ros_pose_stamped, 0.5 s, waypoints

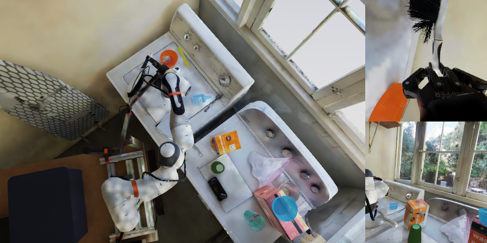R 248 807 116, -57 81 -13, -27 -3 96, 26. Camera 320 123 1345, 4 19 -98, 98 -20 1
pose: {position: {x: 0.2479, y: 0.8072, z: 0.1163}, orientation: {x: 0.310, y: -0.685, z: -0.648, w: 0.120}}
gripper: {position: 0.0257}

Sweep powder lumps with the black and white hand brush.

pose: {position: {x: 0.2462, y: 0.8078, z: 0.1130}, orientation: {x: 0.315, y: -0.691, z: -0.640, w: 0.115}}
gripper: {position: 0.0000}
